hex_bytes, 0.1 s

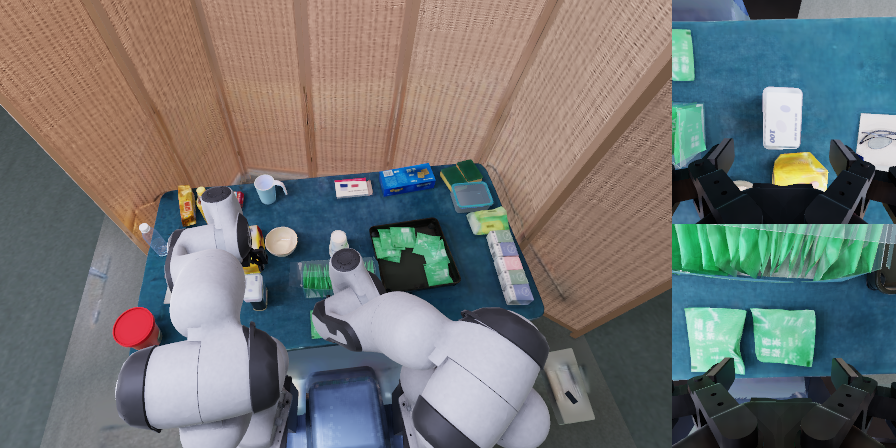R 27 1096 396, 6 100 0, 99 -6 10, 85. L -291 1003 483, 0 99 -12, -100 -1 -8, 85. Camera 1215, -2 84 54, 100 2 0

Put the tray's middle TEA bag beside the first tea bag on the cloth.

800800800800800800000800800800800800800000
